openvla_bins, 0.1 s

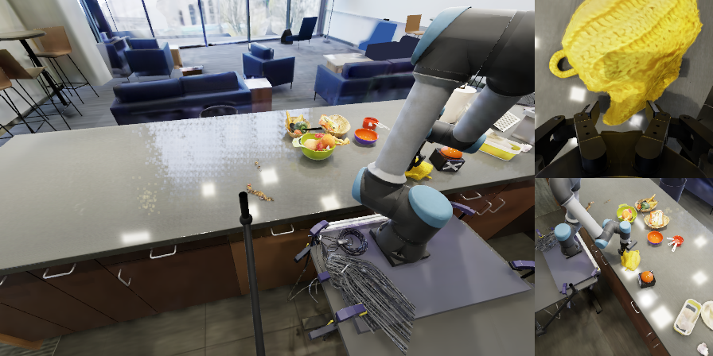R 655 -65 1033, 0 73 68, 48 60 -64, 60. Camera 721, 0 -73 -68

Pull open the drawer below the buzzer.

128 126 126 128 128 128 180
